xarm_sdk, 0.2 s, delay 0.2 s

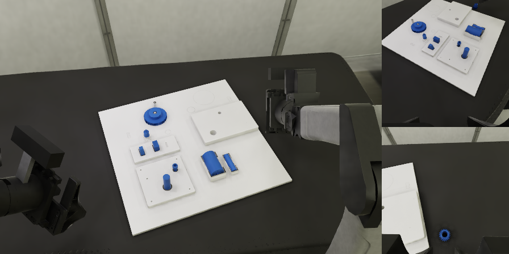R 425 -306 51, 76 -10 -64, -13 -99 0, 32. L 245 173 123, 50 -57 -65, -75 -67 2, 73. Camera -121 -5 711, 66 -10 -75, -16 -99 -1
right.set_servo_cartesian([425.0, -305.8, 51.3, -179.7, -50.0, -7.8])
right.set_gripper_position(373)
left.set_servo_cartesian([245.0, 172.7, 123.0, 178.5, -49.2, -47.1])
left.set_gripper_position(838)

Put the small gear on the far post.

right.set_servo_cartesian([435.0, -306.9, 45.0, -180.0, -50.0, -7.7])
right.set_gripper_position(369)
left.set_servo_cartesian([245.1, 172.6, 122.9, 178.5, -49.2, -47.0])
left.set_gripper_position(840)
